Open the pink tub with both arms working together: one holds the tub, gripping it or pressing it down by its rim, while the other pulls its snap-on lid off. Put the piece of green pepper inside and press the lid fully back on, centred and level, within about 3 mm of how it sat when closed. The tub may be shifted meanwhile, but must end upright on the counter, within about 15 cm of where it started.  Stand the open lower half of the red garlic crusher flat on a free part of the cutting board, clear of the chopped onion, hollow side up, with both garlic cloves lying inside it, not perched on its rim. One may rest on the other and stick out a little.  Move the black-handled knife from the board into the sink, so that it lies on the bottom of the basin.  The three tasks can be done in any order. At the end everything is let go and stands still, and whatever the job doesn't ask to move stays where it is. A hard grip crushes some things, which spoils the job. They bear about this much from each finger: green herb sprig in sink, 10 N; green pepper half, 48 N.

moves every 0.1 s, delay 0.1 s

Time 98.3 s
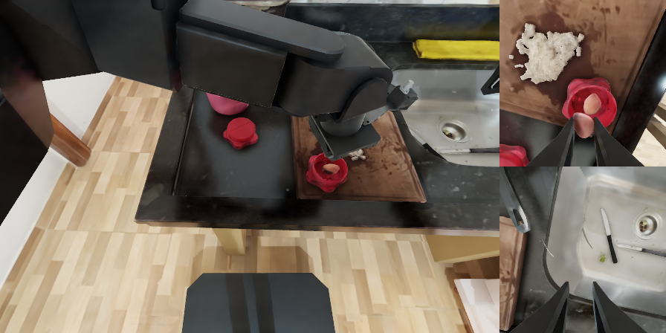C560 R616576338494596528598500522024e646519251 L539586307520598506529500404020e455519315

L499510499
L499511498
L499512496
L500510496
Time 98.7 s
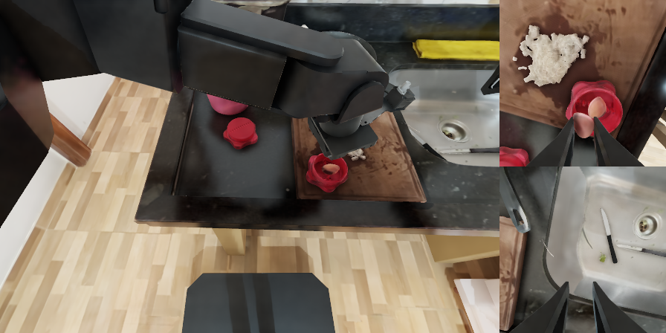C560 R616576338494596528598500522024e646519251 L539588308521598507529501404020e456519315

L500509495
L500510496
L500510495
L500508495498500501514
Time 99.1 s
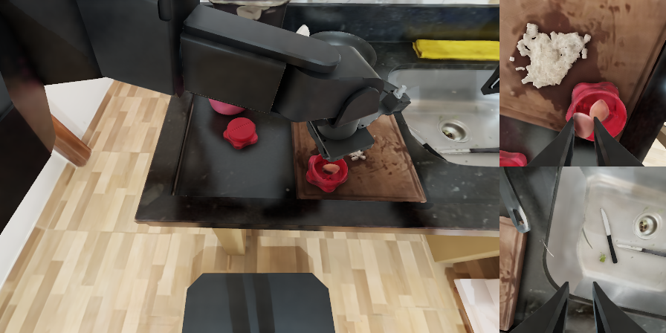C560 R616576338494596528598500522024e646519251 L539590308520598507529501404020e456521315

L501505495498501501508
L501504495
L501504494
L500503494
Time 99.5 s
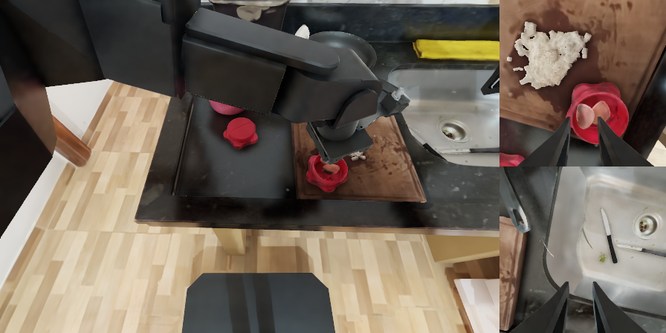C560 R616576338494596528598500522024e646519251 L539590308520598507529501404028e456521315

L500503494
L500501496
L500500497
hold
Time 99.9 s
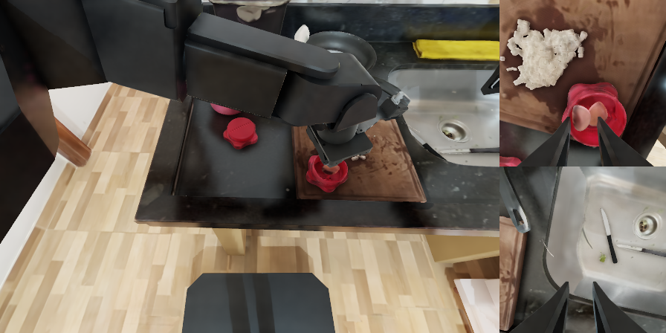C560 R616576338494596528598500522024e646519251 L539591308520598506528500404028e456522315

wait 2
L500491500
L500483500
L500468500
L499455502
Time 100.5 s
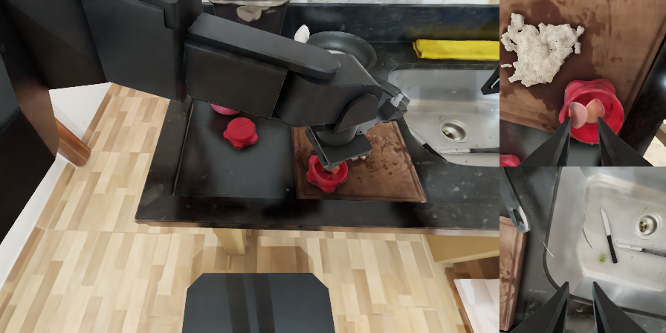C560 R616576338494596528598500522024e646519251 L538589306518598503528498404028e455520315

L487447503503500497517
L474447499502500498517
L463462499501499499510
L464474499502500498500
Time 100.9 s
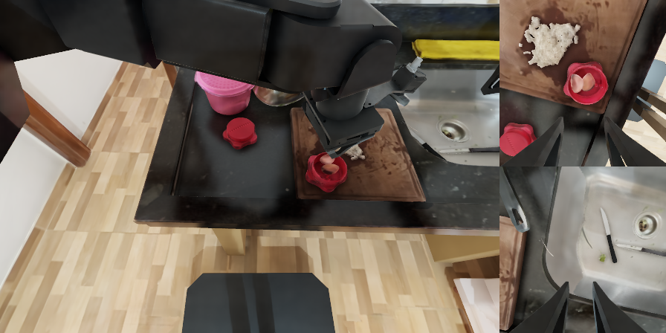C560 R616576338494596528598500522024e646519251 L531573305519598505528500404044e448511313

L472487496e471480493
L480490497e480479493
L489491503503500500500
L494496500
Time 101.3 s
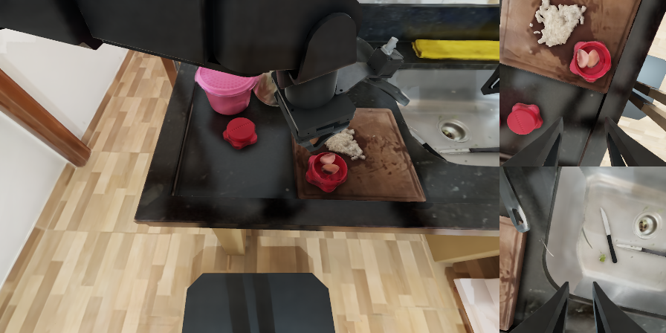C560 R616576338494596528598500522024e646519251 L523570304520598505527499404044e439506311

L496497501
L496496502
L496496502
L496496502
L498496501
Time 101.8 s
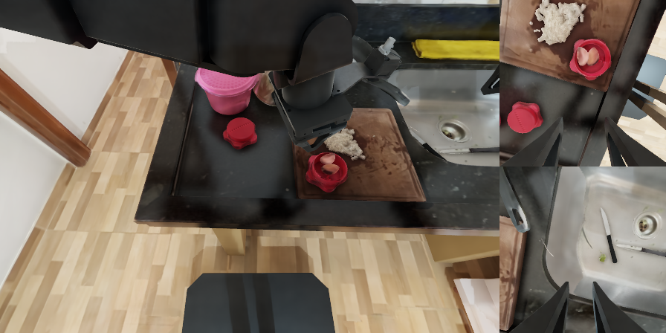C560 R616576338494596528598500522024e646519251 L523570304520598505528499404044e438505311

L499496501
L500497501
L500498501
hold
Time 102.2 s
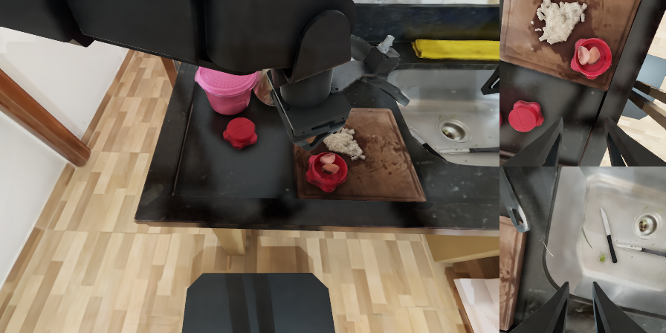C560 R616576338494596528598500522024e646519251 L522569304520598506528500404044e438505311

hold
hold
hold
hold
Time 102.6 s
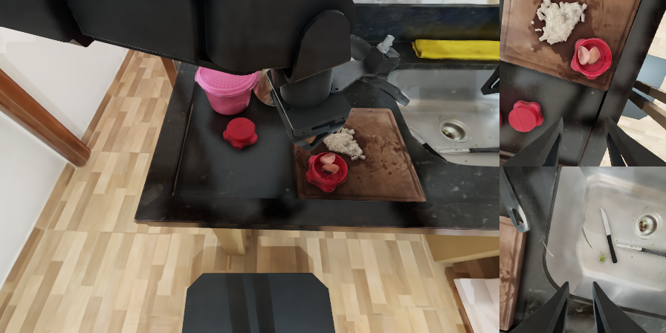C560 R616576338494596528598500522024e646519251 L522569304520598506528500404044e438505311

hold
hold
hold
hold
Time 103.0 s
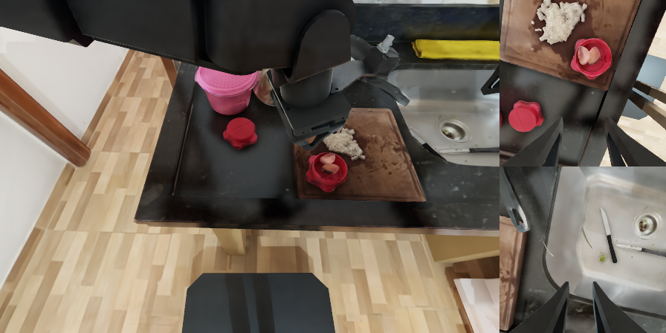C560 R616576338494596528598500522024e646519251 L522569304520598506528500404044e438505311

hold
hold
hold
hold
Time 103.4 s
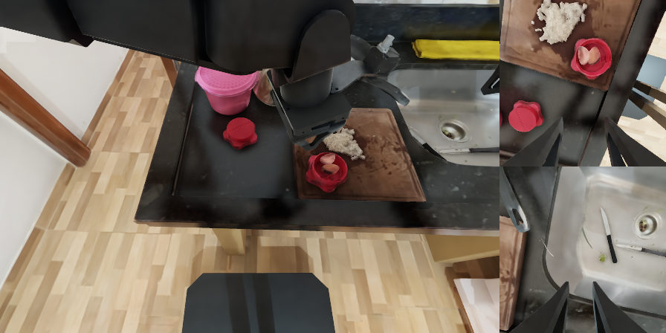C560 R616576338494596528598500522024e646519251 L522569304520598506528500404044e438505311

hold
hold
hold
hold
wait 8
done
